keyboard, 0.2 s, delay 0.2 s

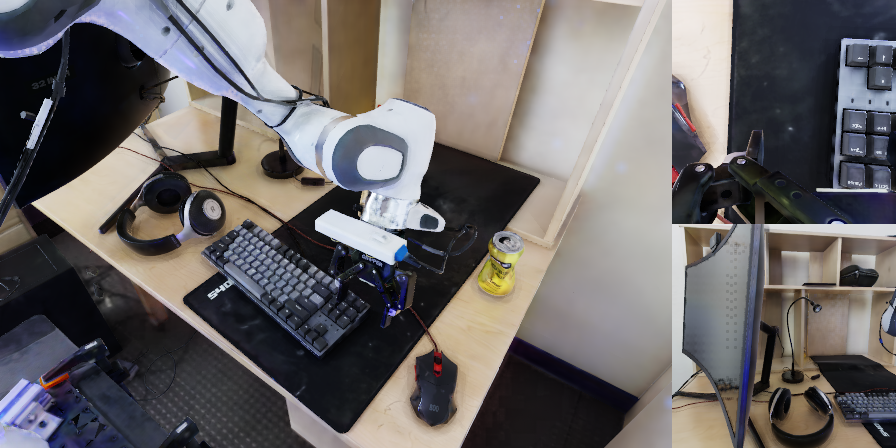R 34 581 437, -21 90 -38, -77 8 63, 88. Camera 638, -1 66 75, 100 2 0

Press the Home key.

-
